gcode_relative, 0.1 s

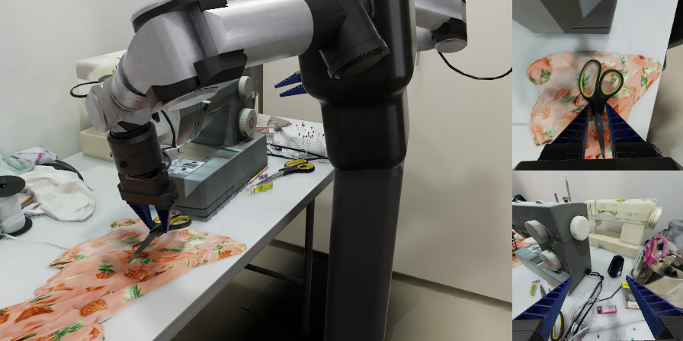R 242 -416 190, 89 37 -28, 38 -93 -1, 103. L 331 222 58, -6 -27 -96, -100 9 4, 32. Camera -129 1082 586, 26 -88 -39, -96 -28 0

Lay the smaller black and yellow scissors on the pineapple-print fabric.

T2 G91 G1 X13.2 Y20.1 Z4.1 A0.5 B-1.1 C3.6 S0.0
